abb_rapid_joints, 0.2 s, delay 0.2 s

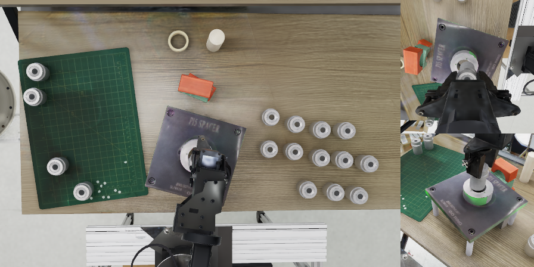R joints -10 -15 27 2 78 80, 227 -31 167, 0 1 -100, -100 1 0, 29. Camera 311 2 866, -5 -5 -100, -1 -100 5
MoveAbsJ [-9.7,-15.1,26.9,2.5,78.4,79.7], vmax, fine, tool0;
g_MoveTo 29.4;

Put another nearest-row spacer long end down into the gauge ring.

MoveAbsJ [-9.2,-15.5,26.7,2.5,78.1,80.2], vmax, fine, tool0;
g_MoveTo 0.0;
